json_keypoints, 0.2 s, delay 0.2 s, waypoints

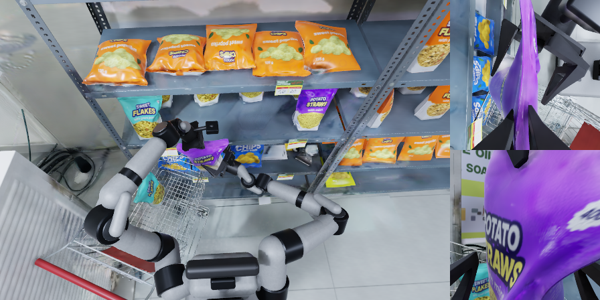R 452 36 183, 45 88 12, 86 -47 18, 89. L 445 55 271, 5 -40 -91, -100 -5 -4, 10. Camera -93 -9 1124, 52 -2 -86, -6 -100 -1
{"right": {"points": [397.3, -69.9, 168.8, 404.6, 61.7, 172.7, 499.1, 10.6, 192.5]}, "left": {"points": [438.1, 102.7, 381.2, 429.9, 54.0, 270.9, 459.5, 55.3, 272.1]}}

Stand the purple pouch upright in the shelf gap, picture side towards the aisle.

{"right": {"points": [399.3, -66.6, 171.6, 430.9, 51.8, 180.4, 476.4, 27.1, 190.8]}, "left": {"points": [438.0, 102.7, 381.7, 434.9, 54.3, 271.5, 454.8, 55.5, 272.2]}}
